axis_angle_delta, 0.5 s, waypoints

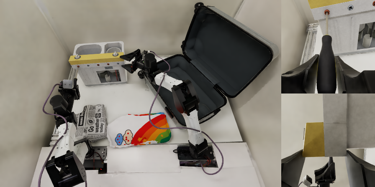R 498 111 251, 57 82 -4, -4 -2 -100, 70. L 324 383 235, 100 5 -1, 4 -99 -15, 27. Camera -174 -17 949, 53 2 -85, 1 -100 -2

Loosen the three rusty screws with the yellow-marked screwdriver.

right position: 0.2 -0.3 0.2; rotation: 0.51 -0.81 -0.29 0.9; gripper: 2.9
left position: 0.0 -0.1 0.2; rotation: -1.00 -0.04 0.00 28.9; gripper: 0.0
